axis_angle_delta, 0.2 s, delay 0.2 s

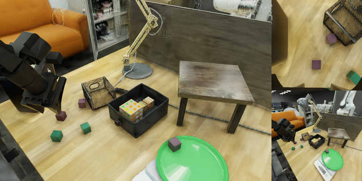R 293 70 75, 42 21 -88, 46 -89 0, 57. Camera 143 -405 468, 61 51 -60, 63 -78 -2

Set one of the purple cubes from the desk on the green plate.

position: 0.2 0.3 0.9; rotation: 0.38 -0.92 -0.04 1.8; gripper: 5.8
